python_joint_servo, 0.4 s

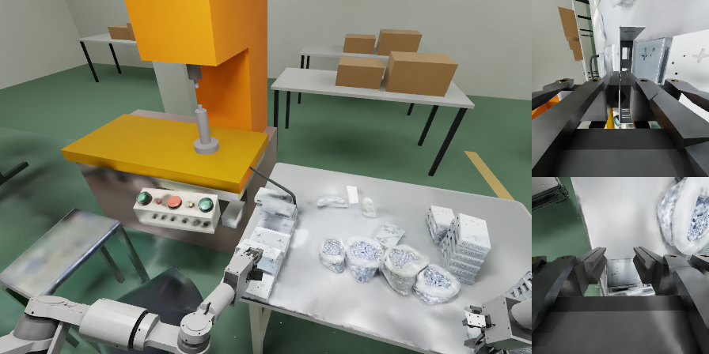R joints 78 -51 -80 -117 38 92 -41, 389 -555 67, 22 -11 -97, 90 -35 24, 39. L joints 53 88 -7 -87 26 76 -2, 588 26 146, 82 -31 -49, -45 18 -87, 2. Torso joints 21. Base. Camera 101 0 828, 79 0 -61, 0 -100 0
right.servo_j([1.362, -0.890, -1.397, -2.034, 0.659, 1.610, -0.712])
right.gripper.move(0.039)
left.servo_j([0.924, 1.535, -0.116, -1.519, 0.461, 1.335, -0.035])
left.gripper.move(0.002)
torso.move(0.021)
base.move(0.000, 0.000, 0.000)

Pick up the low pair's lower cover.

right.servo_j([1.424, -0.815, -1.343, -1.891, 0.828, 1.838, -0.736])
right.gripper.move(0.040)
left.servo_j([0.924, 1.535, -0.116, -1.520, 0.461, 1.335, -0.035])
left.gripper.move(0.000)
